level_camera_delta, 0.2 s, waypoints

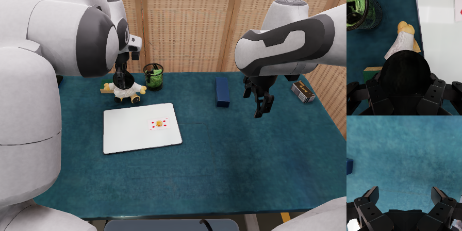R 267 553 547, 0 100 -1, 18 -1 -98, 85. L -189 650 780, 0 100 2, 2 2 -100, 63. Camera 769, 2 74 67, 100 -2 0

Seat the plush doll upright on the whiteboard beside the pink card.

R500500500500500500501 L500460456499500501471
